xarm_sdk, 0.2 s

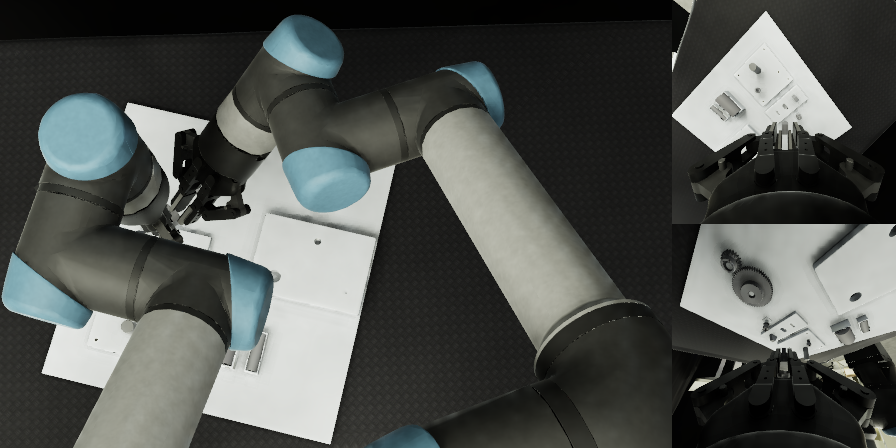R 518 205 109, -36 56 -75, -84 -54 0, 11. L 498 235 145, 0 0 -100, 84 55 0, 26. Camera 246 34 1099, 24 -1 -97, -5 -100 0
right.set_servo_cartesian([517.7, 204.8, 109.1, -179.8, 41.4, -57.0])
right.set_gripper_position(112)
left.set_servo_cartesian([497.6, 234.7, 144.8, 179.8, 0.1, 123.0])
left.set_gripper_position(262)

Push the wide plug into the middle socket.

right.set_servo_cartesian([517.3, 204.7, 109.2, -179.9, 41.4, -57.0])
right.set_gripper_position(3)
left.set_servo_cartesian([497.2, 236.8, 139.4, 179.8, 0.1, 123.1])
